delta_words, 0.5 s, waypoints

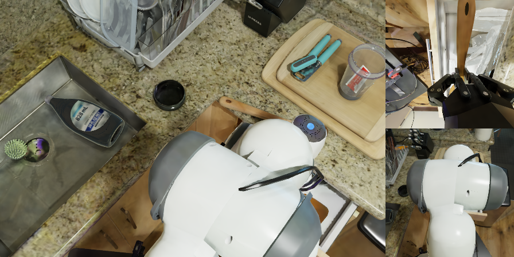R 231 1074 372, -1 100 0, 66 1 75, 24. Camera 1199, 0 89 45, 100 0 0

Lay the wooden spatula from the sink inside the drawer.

R right 16 down 58 near 4 tipright 1 close 24
